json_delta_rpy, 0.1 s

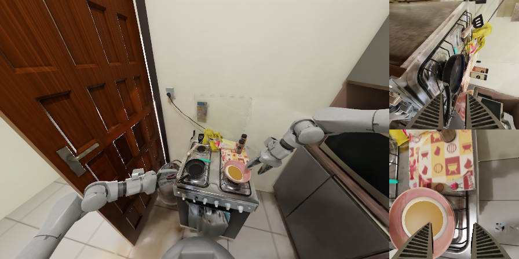R 477 -318 122, 20 24 -95, -20 -94 -28, 70. L 450 134 110, 51 -78 -35, 32 -21 92, 38. Base. Camera 51 25 665, 85 -1 -53, 0 -100 0

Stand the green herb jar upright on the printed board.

{"right": {"grip": 0.60}, "left": {"position": {"x": 0.2, "y": 0.4, "z": 1.8}, "grip": 0.33}}
